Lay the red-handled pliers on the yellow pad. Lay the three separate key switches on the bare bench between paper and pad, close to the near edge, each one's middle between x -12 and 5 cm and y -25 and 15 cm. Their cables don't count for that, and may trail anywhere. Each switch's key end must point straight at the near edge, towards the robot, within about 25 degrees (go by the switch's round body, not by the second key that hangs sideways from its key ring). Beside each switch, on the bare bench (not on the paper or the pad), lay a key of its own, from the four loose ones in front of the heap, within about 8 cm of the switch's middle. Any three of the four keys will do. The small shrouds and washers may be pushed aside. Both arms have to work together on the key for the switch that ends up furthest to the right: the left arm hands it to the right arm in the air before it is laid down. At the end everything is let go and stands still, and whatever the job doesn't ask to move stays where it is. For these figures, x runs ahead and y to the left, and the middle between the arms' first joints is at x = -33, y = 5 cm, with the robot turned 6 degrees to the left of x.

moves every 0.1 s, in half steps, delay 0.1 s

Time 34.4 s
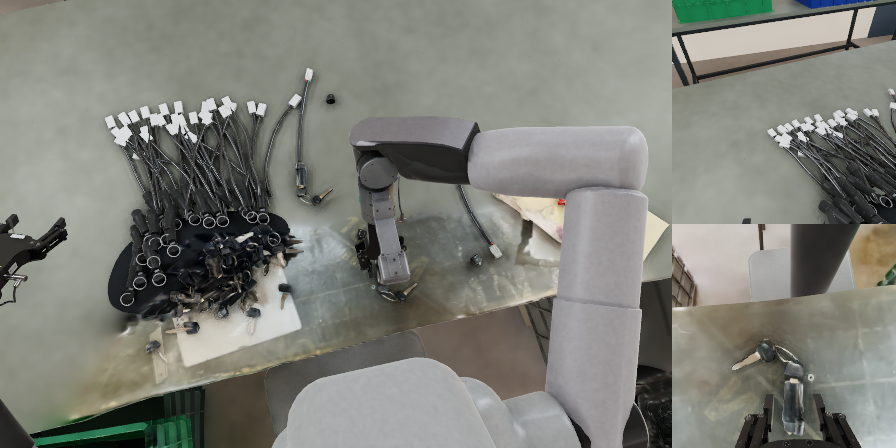C574 R523741297509589456401503486037e578642303 L384703307508558581599500489070e412704192

R458456552523504509500
R456470552523504509500
R472482533513502505500
R470490534515502505500e481480494
R459494546521504507500e479482495
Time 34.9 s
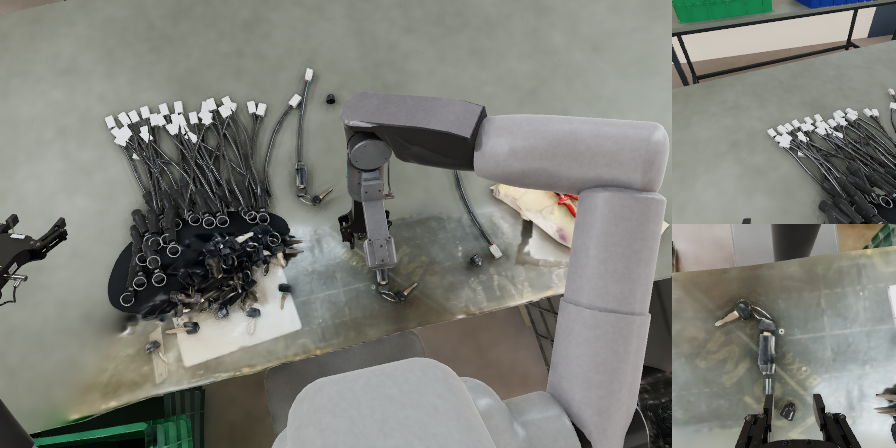C574 R513734308501596471401498489037e578635301 L384703307508558581599500489070e412704192

R454490557525504508500
R472494533513502505500
R472498533514502503500
R461504549521504505500
R451504553523504505500
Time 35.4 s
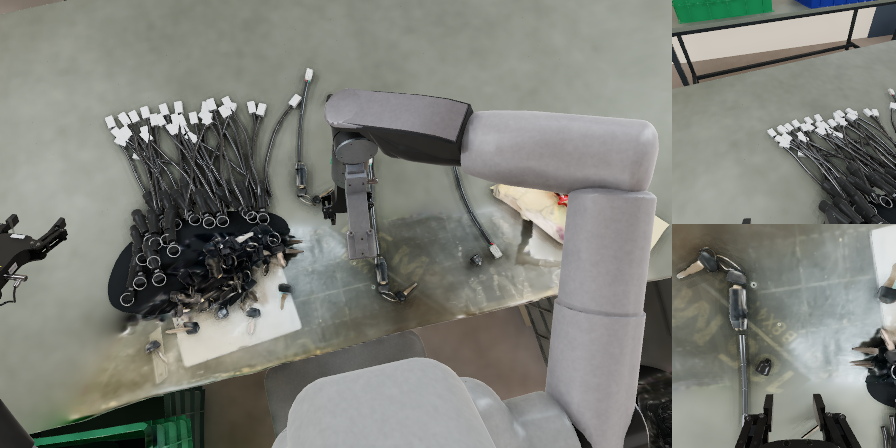C574 R505733319497599487400496492037e573633301 L384703307508558581599500489070e412704192

R471502530514502503500
R469506530514500501500
R459512548520502502500
R455514547522504503500e470524506
R473510531514502501500e484522507
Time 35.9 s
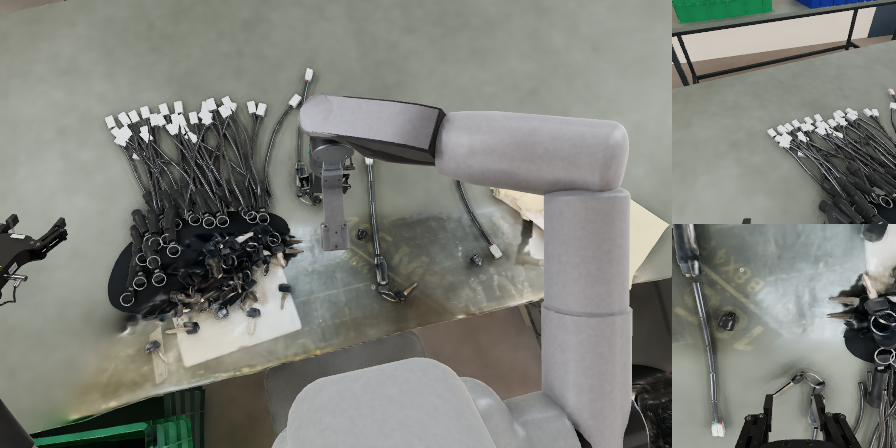C574 R494734332494599508400494493037e566634301 L384703307508558581599500489070e412704192

R475510521510502502500
R475510527512502501500
R476510523510502500500
R484510519508502500500
R488510516508500500500e493518505
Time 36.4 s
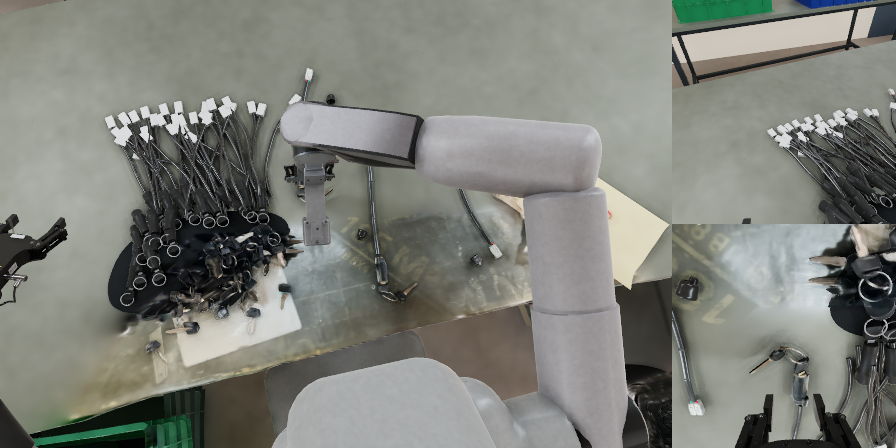C574 R488736338492598516400493494037e561637301 L384703307508558581599500489070e412704192

R489508512506500499500e497520505
R489508506
R492506508504502501500
R492506508
R492506507504500501500
